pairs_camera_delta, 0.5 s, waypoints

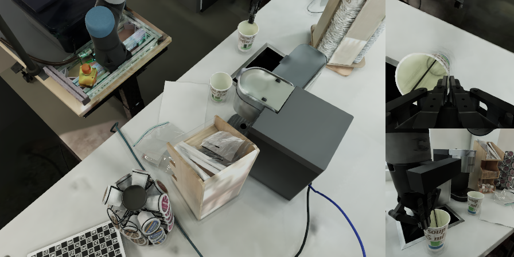R 247 -459 1317, -5 56 83, 34 -77 54, 4. Camera 1105, 1 -46 -89

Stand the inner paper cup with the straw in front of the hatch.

position x=+2 y=+1 z=+8 rotation rx=+0.1 ry=-0.1 rz=+0.0 grip=-1
